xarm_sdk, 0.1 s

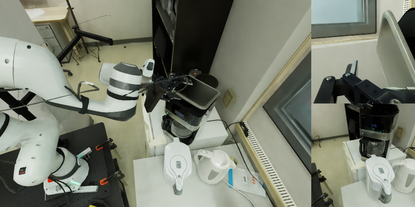R 605 10 438, 90 -26 -36, -35 9 -93, 88. Camera 325 -369 943, 21 57 -80, 94 -35 0
arm.set_servo_cartesian([604.7, 10.0, 438.2, -111.0, -0.3, -105.9])
arm.set_gripper_position(850)

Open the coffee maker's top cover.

arm.set_servo_cartesian([628.7, 32.8, 497.2, -109.6, -0.1, -103.3])
